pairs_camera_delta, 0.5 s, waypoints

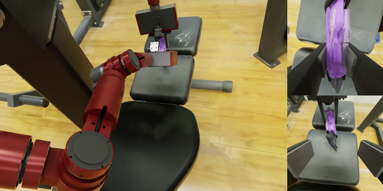R 59 -133 807, 33 -18 93, 94 1 -33, 78. L 77 -207 910, 24 77 59, -96 8 27, 25. Camera 689, -27 -55 -79

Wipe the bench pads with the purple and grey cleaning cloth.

R: position x=+14 y=-20 z=+55 rotation rx=+0.1 ry=-0.2 rz=-0.2 grip=-1 | L: position x=+9 y=+17 z=-18 rotation rx=+2.2 ry=+3.5 rz=+4.7 grip=-25
